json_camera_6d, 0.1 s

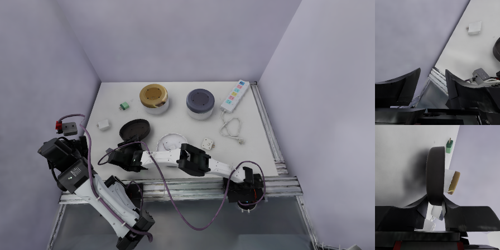R -281 74 867, -32 -52 79, -15 -79 -59, 35. L -481 118 634, -67 -24 70, 74 -16 66, 71. Camera 857, 2 -51 -86
{"right": {"position": [-0.281, 0.074, 0.867], "rotation": [-0.935, 0.307, -0.179, -0.148, -0.794, -0.589], "gripper": 0.035}, "left": {"position": [-0.481, 0.118, 0.634], "rotation": [0.045, -0.959, -0.280, 0.738, -0.157, 0.656], "gripper": 0.071}}

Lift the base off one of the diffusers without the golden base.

{"right": {"position": [-0.279, 0.074, 0.869], "rotation": [-0.936, 0.308, -0.169, -0.153, -0.791, -0.592], "gripper": 0.000}, "left": {"position": [-0.480, 0.118, 0.635], "rotation": [0.048, -0.960, -0.275, 0.747, -0.148, 0.648], "gripper": 0.071}}
